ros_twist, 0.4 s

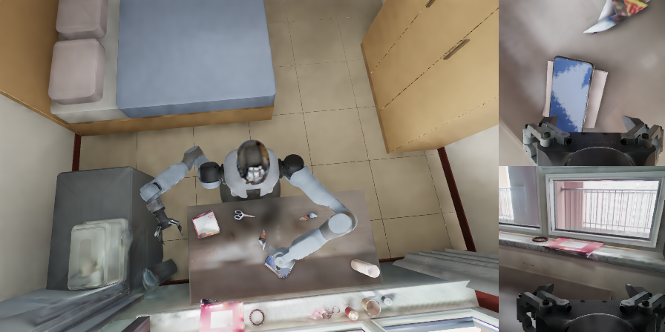R 303 -458 271, 90 34 -26, 36 -93 2, 103. L 489 143 90, 19 11 -98, -80 59 -9, 96. Camera 259 -37 1634, -24 2 -97, 10 100 0

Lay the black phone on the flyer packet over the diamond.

right_twist: {linear: {x: 0.000, y: 0.000, z: 0.000}, angular: {x: 0.00, y: 0.00, z: 0.00}}
right_gripper: {position: 0.103}
left_twist: {linear: {x: -0.137, y: 0.131, z: 0.068}, angular: {x: -0.46, y: -0.09, z: 0.56}}
left_gripper: {position: 0.096}
